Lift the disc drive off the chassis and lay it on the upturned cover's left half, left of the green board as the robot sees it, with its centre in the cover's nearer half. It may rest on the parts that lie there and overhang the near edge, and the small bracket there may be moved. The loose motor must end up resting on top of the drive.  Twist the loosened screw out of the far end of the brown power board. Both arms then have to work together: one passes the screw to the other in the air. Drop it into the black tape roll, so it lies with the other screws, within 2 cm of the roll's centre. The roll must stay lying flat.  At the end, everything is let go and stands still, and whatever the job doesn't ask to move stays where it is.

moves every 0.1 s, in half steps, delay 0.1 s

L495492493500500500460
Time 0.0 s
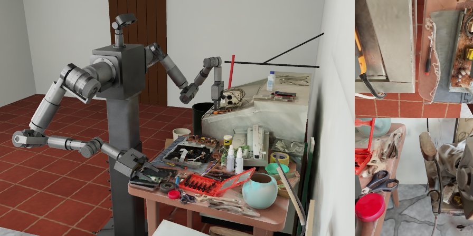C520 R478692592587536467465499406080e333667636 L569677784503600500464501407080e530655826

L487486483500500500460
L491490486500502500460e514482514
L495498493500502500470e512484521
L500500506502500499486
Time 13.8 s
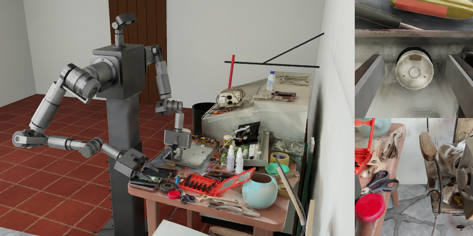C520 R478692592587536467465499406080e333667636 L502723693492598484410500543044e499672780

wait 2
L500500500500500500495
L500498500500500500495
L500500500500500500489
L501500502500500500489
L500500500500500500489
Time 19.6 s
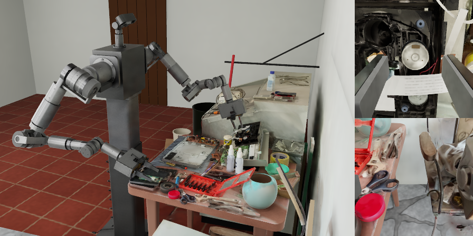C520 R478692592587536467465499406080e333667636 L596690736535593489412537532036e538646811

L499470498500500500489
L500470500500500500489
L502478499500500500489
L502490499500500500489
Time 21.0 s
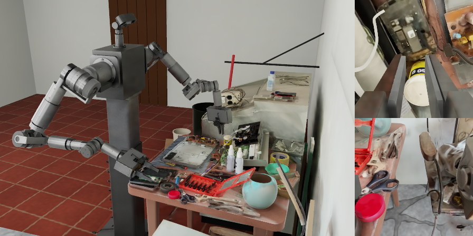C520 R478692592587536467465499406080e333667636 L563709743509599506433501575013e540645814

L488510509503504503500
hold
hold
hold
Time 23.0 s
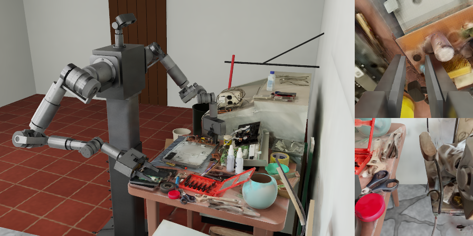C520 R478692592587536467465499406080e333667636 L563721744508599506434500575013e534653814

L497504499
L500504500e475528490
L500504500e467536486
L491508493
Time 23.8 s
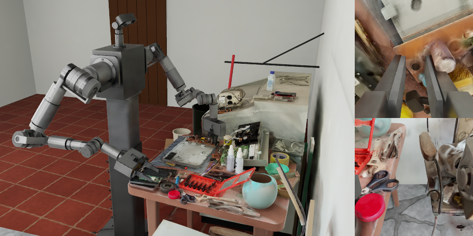C520 R478692592587536467465499406080e333667636 L563722744508599506434500575013e528659812

L497502497
hold
hold
L500500500500500500495
L500500500500500500495
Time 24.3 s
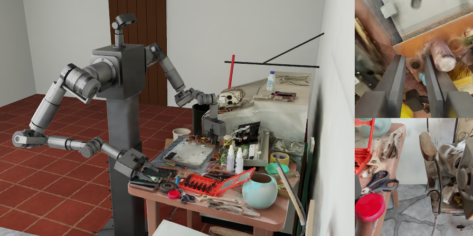C520 R478692592587536467465499406080e333667636 L562722744507600506434500575009e527660812

L500500500500500500495
L500500500500500500495
hold
hold
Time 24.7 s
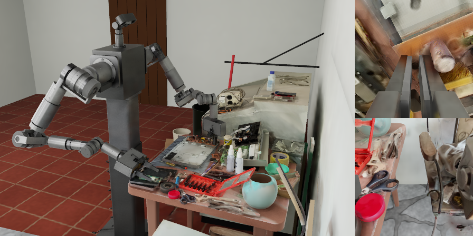C520 R478692592587536467465499406080e333667636 L563722744507600506433500574005e527660811

hold
L500500500500500500506
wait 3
L500498500500492500500
L500496500500484500500
L502496499500474500500
L501498497500466500500e479518478
L499498496498464501500e477518477
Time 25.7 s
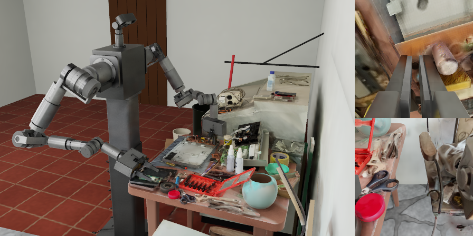C520 R478692592587536467465499406080e333667636 L563722744506599508419500558005e525662808

L495500493498462501500
L499500496500462500500
L499498496500464500500
L499498498498464501500
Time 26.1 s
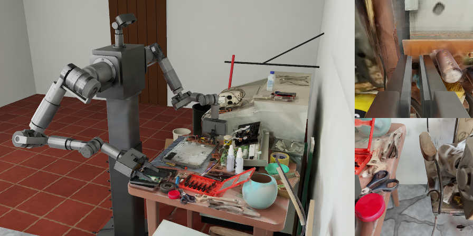C520 R478692592587536467465499406080e333667636 L562722744503600509405500532005e522664804

L499500498498462501500
L499500498500462500500
L499498496500464500500
L499498496500464500500
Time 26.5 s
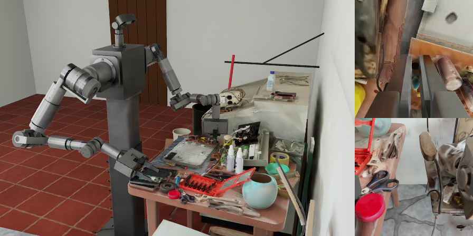C520 R478692592587536467465499406080e333667636 L562722745501600510400500506005e519666801

L499498498500464500500
L499498498498462501500
L501500496498462501500
L499500496500464500500
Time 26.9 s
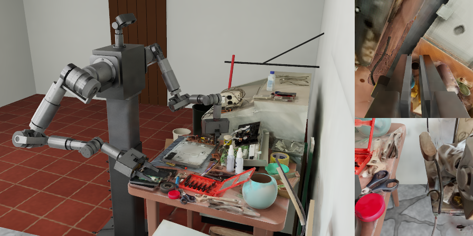C520 R478692592587536467465499406080e333667636 L563722744498600509404500474005e517666797

L499498498500464500500
L499498498498462501500e501498496
L499498498500462500500e502498499
L503500501500464500500
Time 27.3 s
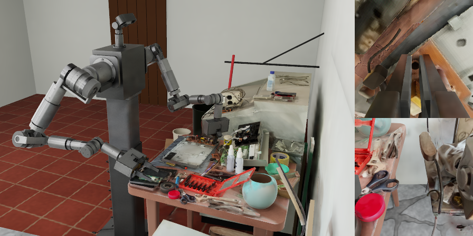C520 R478692592587536467465499406080e333667636 L562722744495600508413500450005e516667795

L503500501500464500500
L499488498500468500500
L499476496498472501500
L499472498498486501500e512492504
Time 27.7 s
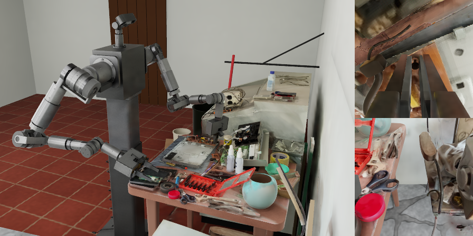C520 R478692592587536467465499406080e333667636 L562720745493600507429500430005e515666793

L501472497e519488510
L505472502
L504470501
L504470499
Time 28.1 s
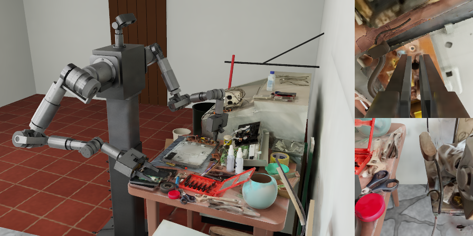C520 R478692592587536467465499406080e333667636 L562713745493600507430500429005e518665793

L502472499
L502472499e517488506
L501478497e519488510
L505490502
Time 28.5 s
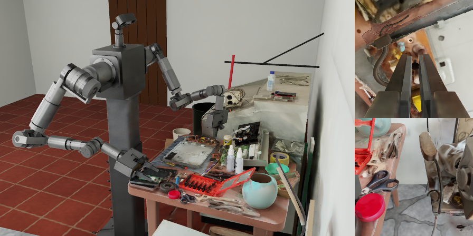C520 R478692592587536467465499406080e333667636 L562708744493600506430499429005e519663794

L503498501
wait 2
L497500499499500503500e499500498
L482502492493504511500e497502497
L463502481487508522500e493502494
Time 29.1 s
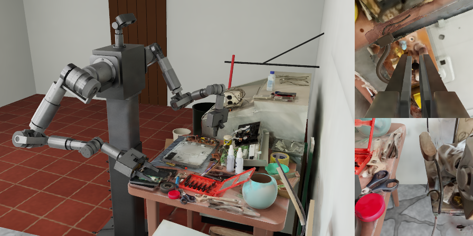C520 R478692592587536467465499406080e333667636 L561708743490599504429496430005e520663794

L447502472479510531500e490504491
L435496462471514538500e487504488
L425484453463518543500e486504484
L421468446453518545500e483506483
